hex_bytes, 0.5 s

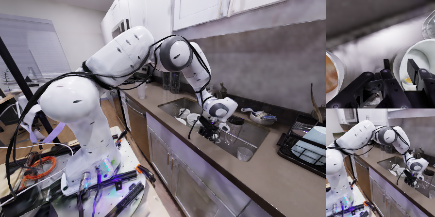R 259 547 544, -41 91 -1, -24 -10 97, 32. Camera 412, -1 45 89, 100 1 0

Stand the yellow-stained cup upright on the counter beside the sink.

7F88077FF7FF8027F9FFF
